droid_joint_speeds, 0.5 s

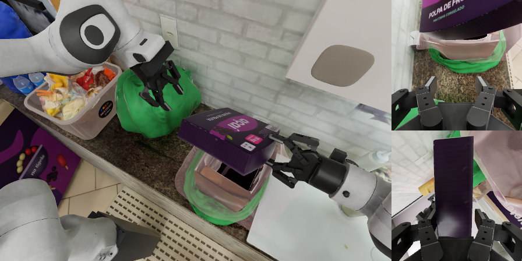R joints 19 -15 -18 -146 85 106 -52, 439 -81 360, 12 98 -18, -57 -7 -82, 55. L joints -28 -25 27 -136 -19 120 54, 457 231 364, 12 -48 -87, -99 2 -14, 59. Camera 158 -13 793, 46 25 -85, 49 -87 1

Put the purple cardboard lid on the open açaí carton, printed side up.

[-0.02, 0.01, 0.00, 0.06, -0.17, 0.05, -0.33, 0.82, -0.18, 0.35, 0.21, 0.01, -0.38, -0.02, 0.36, 0.30]
